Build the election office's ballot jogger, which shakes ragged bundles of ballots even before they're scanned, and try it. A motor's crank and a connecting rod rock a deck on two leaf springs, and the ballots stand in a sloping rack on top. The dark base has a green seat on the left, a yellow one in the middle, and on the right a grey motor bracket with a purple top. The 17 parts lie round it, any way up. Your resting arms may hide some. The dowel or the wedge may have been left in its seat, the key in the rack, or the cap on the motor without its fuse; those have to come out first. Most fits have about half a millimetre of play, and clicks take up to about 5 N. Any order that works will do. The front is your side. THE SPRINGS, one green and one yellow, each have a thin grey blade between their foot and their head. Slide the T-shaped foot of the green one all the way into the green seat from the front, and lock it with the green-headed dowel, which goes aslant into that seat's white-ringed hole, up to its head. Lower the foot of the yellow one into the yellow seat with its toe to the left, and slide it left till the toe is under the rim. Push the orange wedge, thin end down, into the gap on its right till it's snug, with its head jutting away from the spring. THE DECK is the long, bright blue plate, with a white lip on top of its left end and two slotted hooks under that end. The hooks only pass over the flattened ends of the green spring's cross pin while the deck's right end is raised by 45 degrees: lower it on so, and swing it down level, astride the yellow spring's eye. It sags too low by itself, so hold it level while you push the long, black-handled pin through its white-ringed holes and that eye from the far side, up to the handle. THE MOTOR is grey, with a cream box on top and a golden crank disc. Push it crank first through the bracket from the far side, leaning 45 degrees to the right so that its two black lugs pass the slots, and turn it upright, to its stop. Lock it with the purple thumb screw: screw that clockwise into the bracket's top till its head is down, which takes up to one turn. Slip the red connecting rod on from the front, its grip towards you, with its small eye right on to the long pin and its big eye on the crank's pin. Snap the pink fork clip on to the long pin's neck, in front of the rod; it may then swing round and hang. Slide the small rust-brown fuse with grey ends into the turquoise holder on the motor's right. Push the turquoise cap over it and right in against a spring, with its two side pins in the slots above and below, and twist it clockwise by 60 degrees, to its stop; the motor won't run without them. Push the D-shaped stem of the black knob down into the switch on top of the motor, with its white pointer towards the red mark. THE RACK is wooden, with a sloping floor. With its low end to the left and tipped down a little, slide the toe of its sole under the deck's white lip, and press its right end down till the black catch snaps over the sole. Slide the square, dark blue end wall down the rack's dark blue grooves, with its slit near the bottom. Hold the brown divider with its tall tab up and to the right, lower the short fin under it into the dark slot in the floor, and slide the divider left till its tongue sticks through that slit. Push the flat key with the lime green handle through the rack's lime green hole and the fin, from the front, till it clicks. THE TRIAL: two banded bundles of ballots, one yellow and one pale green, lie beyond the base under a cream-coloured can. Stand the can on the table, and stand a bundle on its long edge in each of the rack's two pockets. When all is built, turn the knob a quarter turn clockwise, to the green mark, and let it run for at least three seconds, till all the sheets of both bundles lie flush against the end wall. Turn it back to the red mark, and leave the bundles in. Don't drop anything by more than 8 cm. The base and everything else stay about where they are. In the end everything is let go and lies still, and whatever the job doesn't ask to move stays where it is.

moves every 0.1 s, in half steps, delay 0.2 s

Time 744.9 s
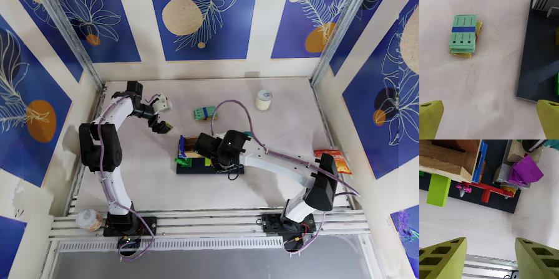C560 R513696336506595531595486526045 L454708397570570515522499403091

R527502495482472525500 L543522563
R535502501482470529500 L553524579504500497500
R520496501487476527500 L542524560
R517496501493470532500 L542530556
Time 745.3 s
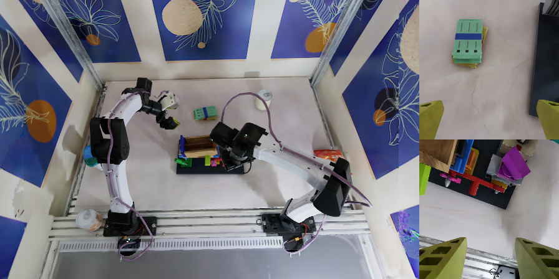C560 R520696338500598522593492536045 L461712405571570514521497402091

R522498506496466536500 L544532556503498499500
R527498508498468537500 L545530564
R533490515506466543500 L548538552504500500500
R533490515514458549500 L546540542
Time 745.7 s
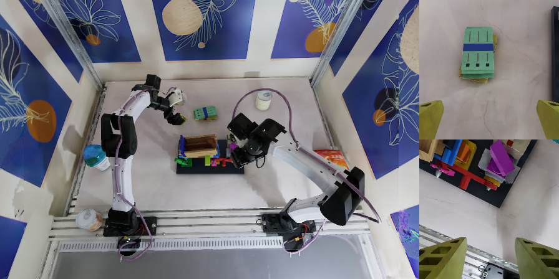C560 R528696340490598517589502545045 L468715412571569513520498402091

R539492516523456549500 L536534532
R539488521532454549500 L526528524503500499500
R529484523543452545500 L515518520
R527484526550454544500 L508510521
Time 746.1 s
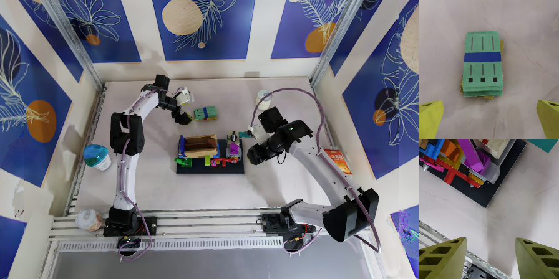C560 R540697343474595518583512554045 L474721416572569511518497402091

R525482527557456538500 L506508520
R526480530561460534500 L507506519
R525478536565466526500 L505508518
R523480540564474519500 L505508518
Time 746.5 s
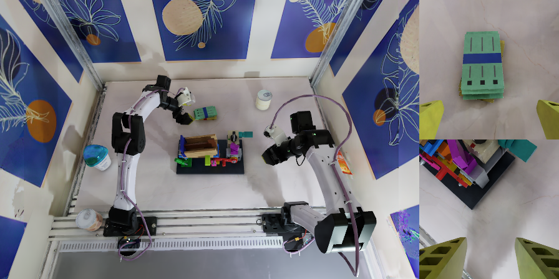C560 R551698346459587529574513565045 L475722416572569511518497402091

R509478533552478516500 L504508515
R493486534544484514500 L505506509
R484494534536490513500 L502502505
R484504534530494512500
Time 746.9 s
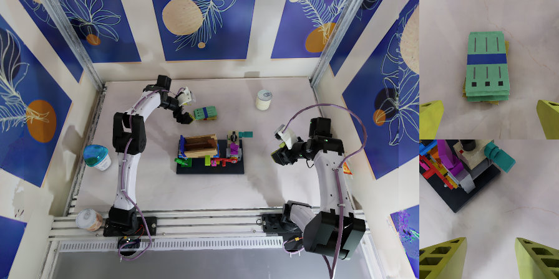C560 R558698350453578541569503572045 L475723418572568512519498402091

R486496529527496513500
R483490523522498515500
R478492514515496514500
R474496508513496515500
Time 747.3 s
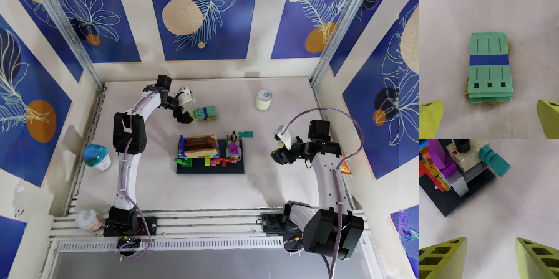C560 R559701353453575546568498573045 L476722418572568513519499402091

R471498504508496515500
R471502501506496516500
R472500502506498516500
R476498504506498516500
